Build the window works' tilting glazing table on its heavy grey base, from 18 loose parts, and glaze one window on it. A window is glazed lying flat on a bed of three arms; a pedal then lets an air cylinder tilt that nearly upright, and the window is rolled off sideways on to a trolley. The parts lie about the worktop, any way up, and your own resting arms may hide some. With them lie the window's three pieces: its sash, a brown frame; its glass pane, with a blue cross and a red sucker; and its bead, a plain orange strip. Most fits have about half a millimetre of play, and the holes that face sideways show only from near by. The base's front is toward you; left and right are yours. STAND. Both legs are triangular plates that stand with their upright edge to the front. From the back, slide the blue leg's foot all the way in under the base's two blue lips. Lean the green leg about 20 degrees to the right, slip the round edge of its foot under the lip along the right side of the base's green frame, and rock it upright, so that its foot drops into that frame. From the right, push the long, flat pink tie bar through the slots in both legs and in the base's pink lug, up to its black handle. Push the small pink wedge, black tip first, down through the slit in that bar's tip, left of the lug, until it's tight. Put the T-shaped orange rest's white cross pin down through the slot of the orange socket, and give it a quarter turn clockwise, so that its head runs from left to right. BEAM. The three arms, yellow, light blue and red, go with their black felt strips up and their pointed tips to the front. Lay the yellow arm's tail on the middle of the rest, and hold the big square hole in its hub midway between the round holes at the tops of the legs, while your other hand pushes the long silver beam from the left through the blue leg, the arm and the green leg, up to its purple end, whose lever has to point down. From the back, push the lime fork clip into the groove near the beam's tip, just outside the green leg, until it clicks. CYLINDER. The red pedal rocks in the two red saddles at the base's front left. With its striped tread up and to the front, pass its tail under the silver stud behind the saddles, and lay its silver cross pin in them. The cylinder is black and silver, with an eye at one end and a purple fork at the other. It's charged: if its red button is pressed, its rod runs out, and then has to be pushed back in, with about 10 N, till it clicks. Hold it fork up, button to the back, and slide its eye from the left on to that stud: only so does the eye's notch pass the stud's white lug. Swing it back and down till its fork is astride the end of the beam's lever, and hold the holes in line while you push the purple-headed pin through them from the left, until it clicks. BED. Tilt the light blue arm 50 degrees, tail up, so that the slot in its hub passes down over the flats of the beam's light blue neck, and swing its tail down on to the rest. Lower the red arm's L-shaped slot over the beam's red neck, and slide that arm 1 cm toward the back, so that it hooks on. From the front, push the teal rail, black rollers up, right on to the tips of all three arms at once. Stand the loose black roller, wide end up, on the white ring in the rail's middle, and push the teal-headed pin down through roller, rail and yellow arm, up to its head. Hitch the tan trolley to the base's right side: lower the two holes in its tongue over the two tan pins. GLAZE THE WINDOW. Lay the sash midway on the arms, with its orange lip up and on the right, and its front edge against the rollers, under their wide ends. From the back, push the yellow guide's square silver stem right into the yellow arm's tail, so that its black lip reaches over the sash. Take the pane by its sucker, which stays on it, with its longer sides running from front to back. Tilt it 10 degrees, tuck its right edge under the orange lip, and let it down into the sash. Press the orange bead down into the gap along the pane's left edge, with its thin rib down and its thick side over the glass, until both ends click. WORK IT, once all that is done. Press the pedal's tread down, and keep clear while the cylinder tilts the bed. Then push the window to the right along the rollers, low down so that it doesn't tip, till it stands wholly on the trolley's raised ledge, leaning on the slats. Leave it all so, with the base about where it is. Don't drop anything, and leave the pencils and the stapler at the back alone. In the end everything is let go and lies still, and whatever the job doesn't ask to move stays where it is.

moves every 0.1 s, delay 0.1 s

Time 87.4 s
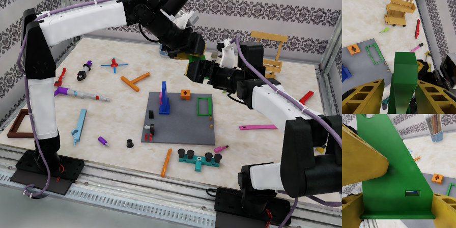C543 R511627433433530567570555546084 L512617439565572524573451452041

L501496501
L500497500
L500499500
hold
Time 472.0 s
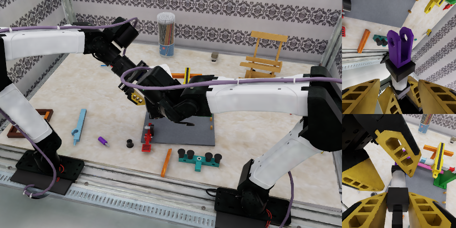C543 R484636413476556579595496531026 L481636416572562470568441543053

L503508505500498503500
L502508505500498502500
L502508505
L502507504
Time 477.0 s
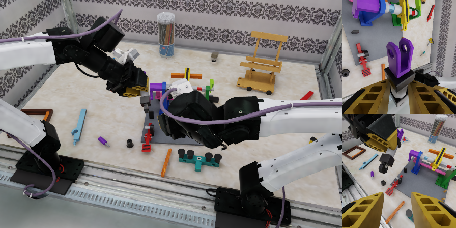C543 R492634395456544578587500549037 L473633417569571514572435478023

R490524505500495502500 L495504514525502501490
R490522505501495503500 L495504514528502501490
R493525505501496502500 L493505513530502501490
R494523505501496501500 L492504515532501501490
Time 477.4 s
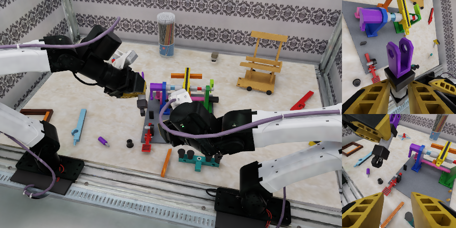C543 R492642397456543578587499550037 L471635418567570524573442465023

R493515504500496502500 L492501518533500501490
R493512504500496502500 L492500518533499502490
R493512503500496502500 L492500519533498502490
R494512502500496501500 L491499519533498501490
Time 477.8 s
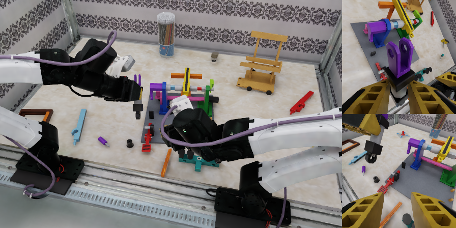C543 R492648400456542579587499550037 L468639419565564540574459446023

R493509500500496501500 L490499519533497501490
R493504499499496501500 L490497519533496501490
R493502498499496501500 L491497518533495501490
R494503498499496500500 L491497517533494501490
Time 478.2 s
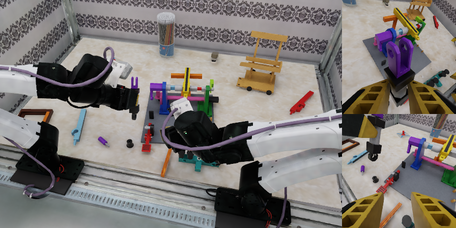C543 R492650400455541579587499550037 L465642421563555555574479436023

R494503498499497500500 L493499515530493499490
R495504498499497500500 L494499514528493497490
R496504498 L498500512524493494490
R497503499 L501501510521493492490
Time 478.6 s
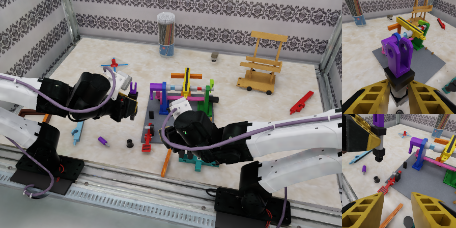C543 R491650400453541578586499552037 L464647422561542567574497433023

R498501499 L506504508516494490490
L509508507513494490490
L508513506509495490490
L507511505507496489490
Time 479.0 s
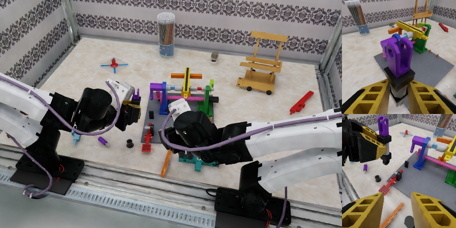C543 R491650400452542577585499553037 L467654423561534572575504434023

L503502505505497488490
L502497504504497488490
L499498504503497490490
L496505504503498493490
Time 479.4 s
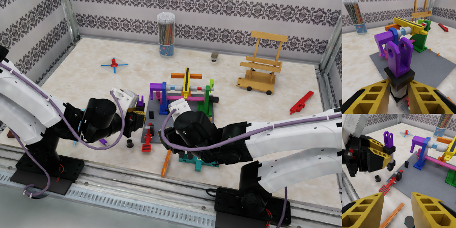C543 R491650400452542577585499553037 L469657423563529572575500434023

L494506504502498495490
L494504504502498496490
L494502504502498496490
L494504503502498497490
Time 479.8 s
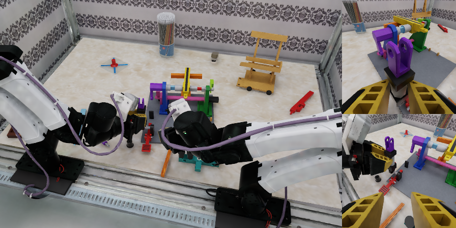C543 R491650400452542577585499553037 L469660423563528572575500434023

L493506503502498497490
L493506503502498497490
L493504503502498497490
L493500503502498497490
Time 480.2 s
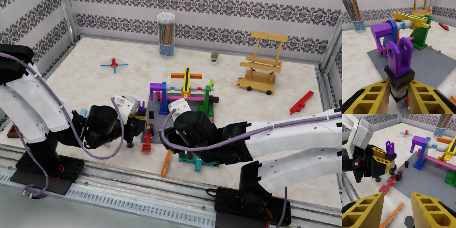C543 R491650400452542577585499553037 L469663423563528572575500434023

L493498503501498497490
L493498503501498497490
L493498503501498497490
L493498503502498498490
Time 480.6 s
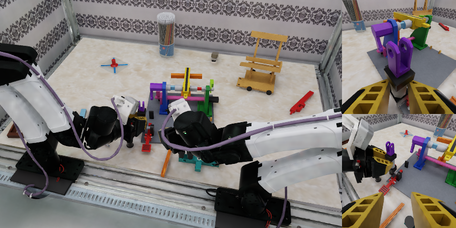C543 R491650400452542577585499553037 L469663423563528572575500434023

L494499503
L495499503
L496499503
L497500502
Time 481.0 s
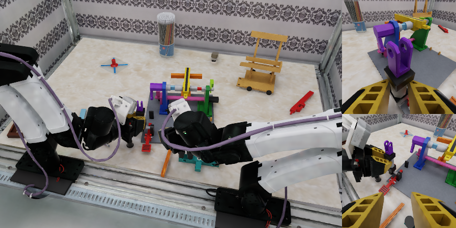C543 R491650400452542577585499553037 L468663423564526573575499434023

L498500501
hold
hold
hold
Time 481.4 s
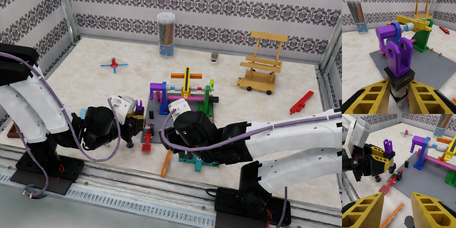C543 R491650400452542577585499553037 L468662424563525574576499435023

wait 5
L502501500
L503501500500500500490
L503500500
L503499500
L504496500
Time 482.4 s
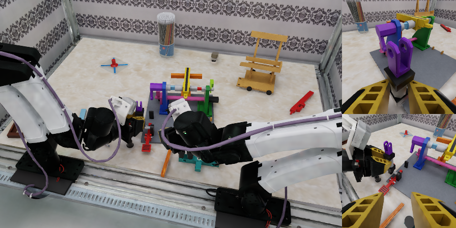C543 R491650400453542578585499552037 L468663424562526574576500435023

L504496500
L505496500
L507496500
L509495499
L511493499500500496490
L513491499500500495490
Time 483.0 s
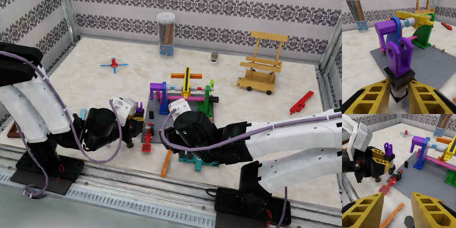C543 R491650400453542578585499552037 L468664424562527574577502436023

L514491499500501495490
L512492498500501496490
L511492497499502496490
L511492497499502496490
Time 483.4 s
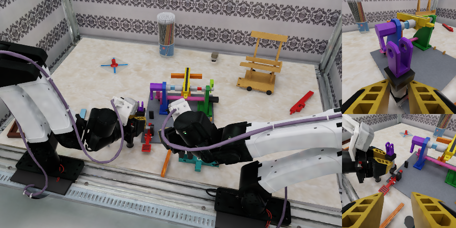C543 R491650400453542578585499552037 L469664424561526575577502437023

L511492497499502496490
L511492497499502496490
L511492497499502496490
L511492497499502496490
L510493496499502496490
L510493496499503495490
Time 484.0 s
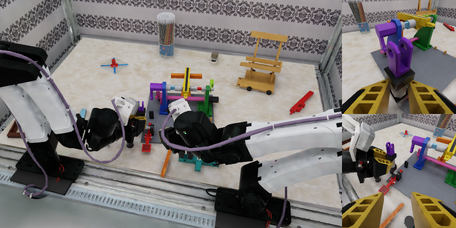C543 R491650400453542578585499552037 L469664425560526576578503437023

L509493496499503495490
L509493496498503495490
L509493496498503495490
L509493496498503495490
L509493496498503495490
L509493496498503495490
L509493496498503495490
L509493496498503495490
L509493496498503494490
L506493496498503495490
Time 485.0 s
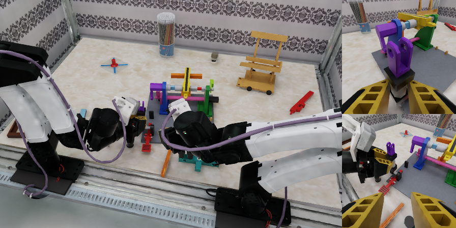C543 R491650400453542578585499552037 L469664425559526576578504438023

L503493497498503495490
L500493497498503495490
L497493497498503495490
L495494498498503496490
L492495498498502496490
L489501500
L488502502
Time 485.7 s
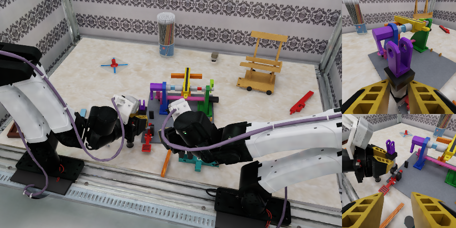C543 R491650400453542578585499552037 L470662424563526574576501435023

L489502502
L489502502
L489502502
L489502502
L490502502
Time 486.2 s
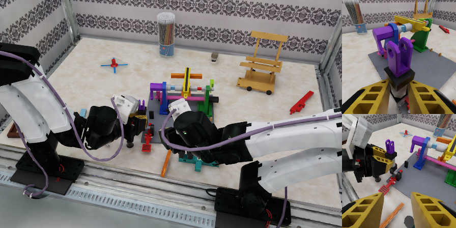C543 R491650400453542578585499552037 L469661423563525573576499435023

L492503502
L494505501
L496505501
L497504501
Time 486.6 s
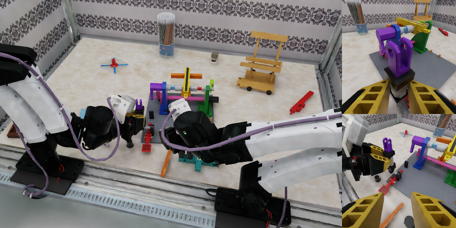C543 R491650400453542578585499552037 L468661423563524573576498435023

L497504501
L498504500
L498503500
L498503501
